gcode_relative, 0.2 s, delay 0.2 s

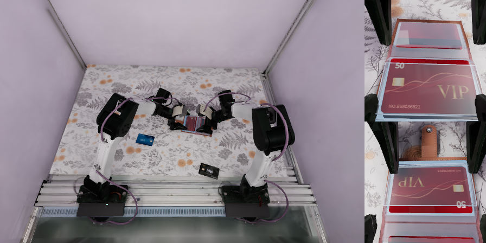R 345 -120 40, 10 69 -72, 99 -16 -2, 92. L 363 -52 21, -14 -87 -46, -99 16 1, 87. Camera -110 4 850, 49 -4 -87, 0 -100 4

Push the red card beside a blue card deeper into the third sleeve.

T1 G91 G1 X0.8 Y1.9 Z-0.8 A0.0 B0.0 C0.0 S93.1
T2 G91 G1 X0.0 Y0.0 Z0.0 A0.0 B0.0 C0.0 S87.1
